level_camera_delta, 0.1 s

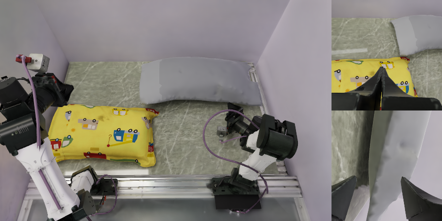R 319 883 526, -57 26 78, -16 -97 20, 74. L -305 537 406, 22 30 93, 97 -17 -18, 0. Camera 965, 1 86 51, 100 -1 0

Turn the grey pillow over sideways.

R535498504503509504499 L500500500500500500500
